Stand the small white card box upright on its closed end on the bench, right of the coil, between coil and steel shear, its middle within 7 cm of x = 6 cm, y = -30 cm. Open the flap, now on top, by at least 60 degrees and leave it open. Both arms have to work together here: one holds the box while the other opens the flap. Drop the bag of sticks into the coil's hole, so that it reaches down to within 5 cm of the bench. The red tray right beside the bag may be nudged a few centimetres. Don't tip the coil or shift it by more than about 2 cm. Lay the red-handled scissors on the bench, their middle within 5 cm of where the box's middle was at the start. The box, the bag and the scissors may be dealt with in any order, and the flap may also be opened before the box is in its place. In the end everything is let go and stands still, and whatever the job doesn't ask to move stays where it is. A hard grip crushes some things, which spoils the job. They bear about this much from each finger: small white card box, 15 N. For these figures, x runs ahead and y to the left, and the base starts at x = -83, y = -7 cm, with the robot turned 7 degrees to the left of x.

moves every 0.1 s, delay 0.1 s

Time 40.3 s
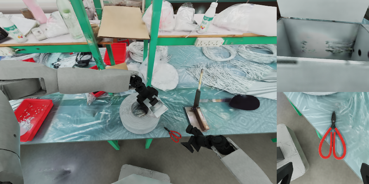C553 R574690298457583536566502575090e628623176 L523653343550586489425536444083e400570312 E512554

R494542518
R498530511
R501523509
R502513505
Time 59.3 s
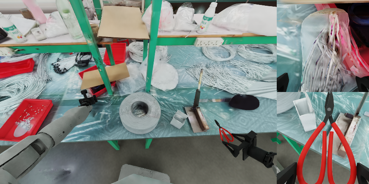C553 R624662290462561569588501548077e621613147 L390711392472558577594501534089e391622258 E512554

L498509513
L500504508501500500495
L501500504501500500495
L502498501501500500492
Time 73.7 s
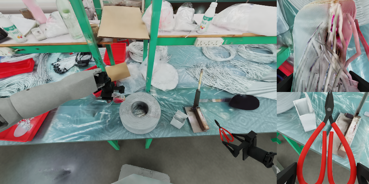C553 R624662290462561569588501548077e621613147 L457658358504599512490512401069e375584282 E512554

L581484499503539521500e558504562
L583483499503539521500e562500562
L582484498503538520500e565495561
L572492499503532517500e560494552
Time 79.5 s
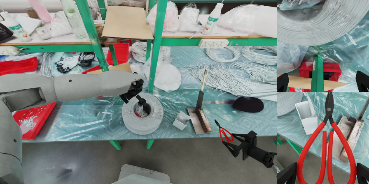C554 R623665288461561569587501549077e621616145 L483656351479595521429500430089e396583302 E512554

B507519515
B507519515
B507519515
B507519515
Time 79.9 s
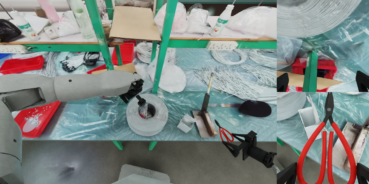C554 R626664292460561568586501551077e626615149 L485655352478595521430500429089e398582302 E512554

B507519515
B508519515
B508519515
B508519515
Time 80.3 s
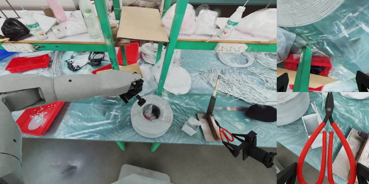C554 R621662288461561569587501549077e619614146 L482654352479595522429500430089e394580303 E512554

B507519515
B507519515
B507519515
B507519515
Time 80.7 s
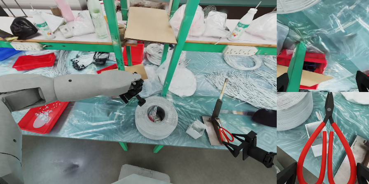C554 R623662292460561568586501551077e624614149 L482653352478595521430500429089e395580302 E512554

B507519515
B507519515
B507519515
B508519515
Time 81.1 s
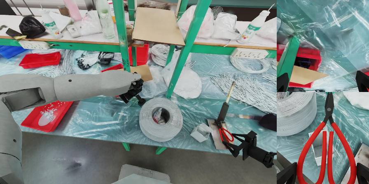C554 R625663291460561568586501551077e626614148 L484654351478595521430500429089e397581301 E512554

B508519515
B508519515
B507519515
B507519515
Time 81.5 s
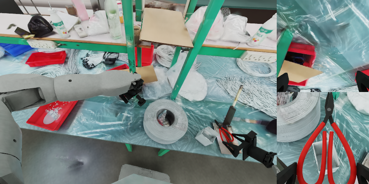C555 R626668284462561569588501548077e623619142 L487659349479595522428500431089e399585301 E512554

B507518515
B507518515
B507518515
B507519515
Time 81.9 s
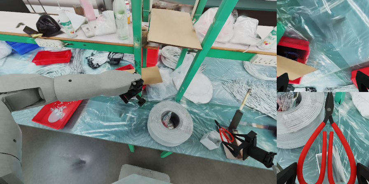C554 R621661289461561569587501549077e619613146 L481653352479595522429500430089e394579303 E512554

B508519515
B508519515
B508519515
B508519515
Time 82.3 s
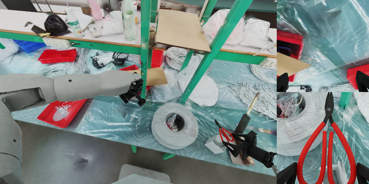C554 R623661290461561569587501549077e621613147 L482653352479595521429500429089e395579302 E512554

B507519515
B507519515
B507519515
B507519515
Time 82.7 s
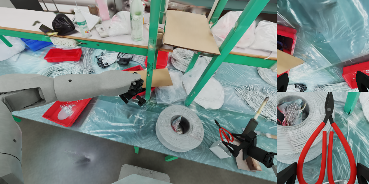C554 R624665290461561569587501549077e622617147 L484657353479595521429500430089e396583303 E512554

B508519515
B508518515
B508518515
B508518515
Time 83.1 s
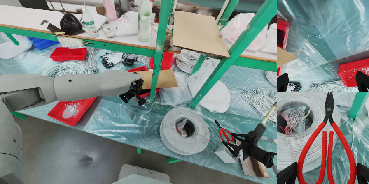C554 R624661288460561569587501550077e623612145 L484652350479595521429500429089e397579301 E512554

B507519515
B507519515
B507519515
B508519515
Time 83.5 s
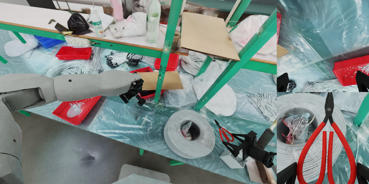C554 R619666286461561569587501549077e618617143 L479657348479595521429500429089e391584299 E512554

B508519515
B508519515
B508519515
B508519515
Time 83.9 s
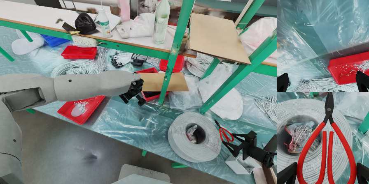C555 R624663289460561569587501550077e623614146 L484654350478595521429500429089e397580301 E512554

B507518515
B507518514
B507518515
B508518515
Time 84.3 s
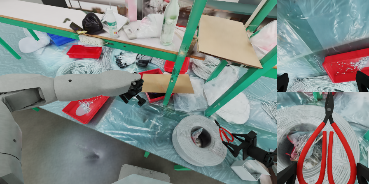C554 R620669290461561569587501549077e618620147 L480660352479595521429500430089e392586303 E512554

B508519515
B508519515
B508519515
B508519515
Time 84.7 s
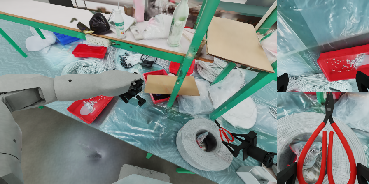C554 R624664285461561569587501549077e621616143 L485656349479595522428500430089e397582301 E512554

B508519515
B507518515
B507518515
B507518515
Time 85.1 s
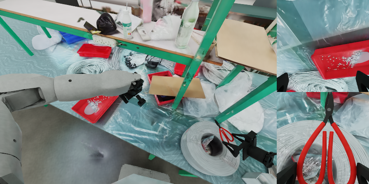C554 R620663290461561569587501549077e618614147 L480654352479595522429500430089e393581303 E512554

B508518515
B508519515
B508519515
B508519515
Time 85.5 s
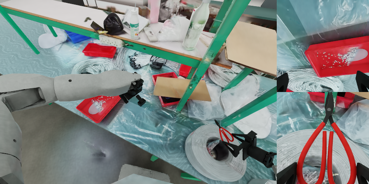C555 R624666289460561569587501550077e623617146 L484657351479595521429500429089e397583301 E512554

B506514510
B504509505
B503505502
hold
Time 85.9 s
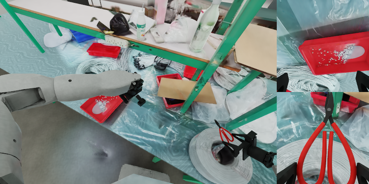C555 R628664290460561568586501550077e628615148 L487655351478595521430500429089e400582301 E512554

hold
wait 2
R487497499498499499490
R475496498497498499490
R453493497496496498490
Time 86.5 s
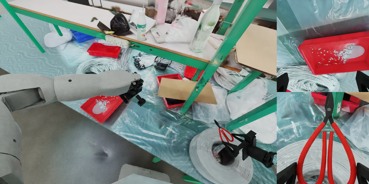C555 R626663290460562567586501550077e628615147 L487655351478595521430500429089e400582301 E512554

R441494494495496497490
R433493494495495496490e492505499
R433492495495495496490
R433497501495496497490
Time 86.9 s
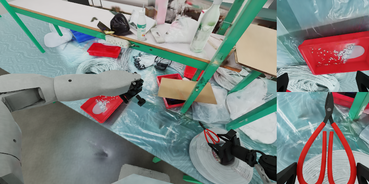C555 R603663288460569560583501555077e626617147 L487655351478595521430500429089e400582301 E512554

R434500507496496497490
R439508514497496497490
R442514518498497497490
R446522523498498497490
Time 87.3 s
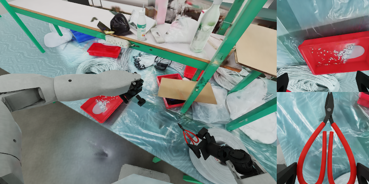C555 R576667288459575551580502561077e622624155 L487655351478595521430500429089e400582301 E512554

R449528526498498498490
R452533528499498498490
R452534529499498498490
R460542524498499498490
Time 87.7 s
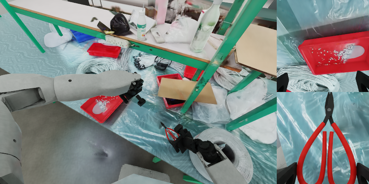C555 R554680296460578547577501564077e613636168 L487655351478595521430500429089e400582301 E512554

R468549521498499498490
R483558513
R494562507498500498490
R500554501498501498490
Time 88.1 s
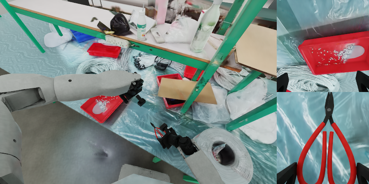C555 R543700302461580544576501565077e603643177 L487655351478595521430500429089e400582301 E512554

R501543500
R498525501499500500490e496501507
R498515502e498501507
R500511503
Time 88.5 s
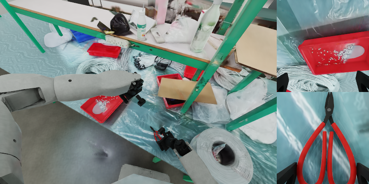C555 R543717301463583542576501564077e599645179 L487655351478595521430500429089e400582301 E512554

R501511502
R500508501
R499502500
hold
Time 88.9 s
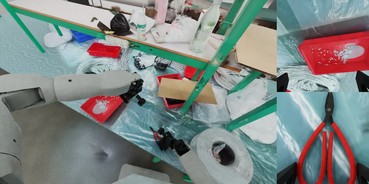C555 R543720302463582542576502565077e598646180 L487655351478595521430500429089e400582301 E512554

hold
hold
R500500500501500500514
R500499501501500500513
R499499500500500500512
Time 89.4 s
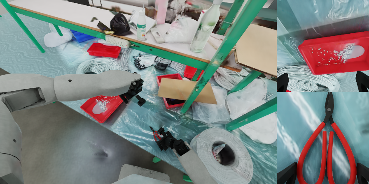C555 R543720302463582543576501565082e598646180 L487655351478595521430500429089e400582301 E512554

hold
hold
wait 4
R502487497
R504476495
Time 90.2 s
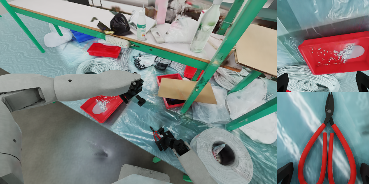C555 R543720302463582543576501564088e599645180 L487655351478595521430500429089e400582301 E512554

R506465493501500500500
R509464490502500501500
R512455484504500504500
R513448479506499506500
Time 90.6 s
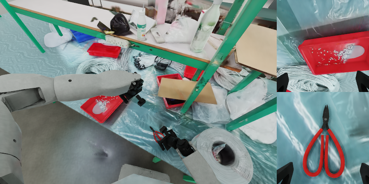C555 R545706301462580546577500564088e603643175 L487655351478595521430500429089e400582301 E512554

R514447477507499505500
R513450477506499505500
R507463481504499504500
R504475486503499503500
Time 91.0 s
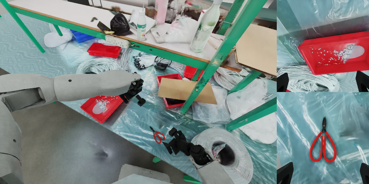C555 R551687295457573553577500564088e610637164 L487655351478595521430500429089e400582301 E512554

R501488492
R500495495
R499497498
R499497499
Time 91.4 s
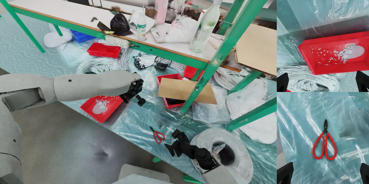C555 R552683292455571554577500564088e612634161 L487655351478595521430500429089e400582301 E512554

R499497499
R500497499
R500498499
hold
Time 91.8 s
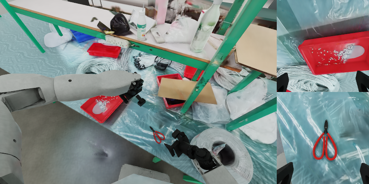C555 R552683292455571554577500564088e612634161 L487655351478595521430500429089e400582301 E512554

hold
hold
hold
hold
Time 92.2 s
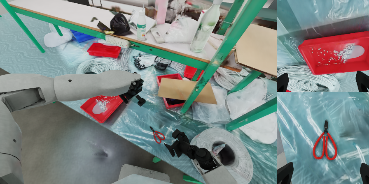C555 R552683292455571554577500564088e612634160 L487655351478595521430500429089e400582301 E512554

hold
hold
hold
hold
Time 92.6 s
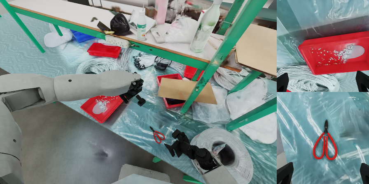C555 R552683292455571554577500564088e612634160 L487655351478595521430500429089e400582301 E512554

hold
hold
hold
hold
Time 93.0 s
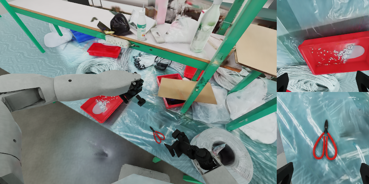C555 R552683292455571554577500564088e612634160 L487655351478595521430500429089e400582301 E512554

done
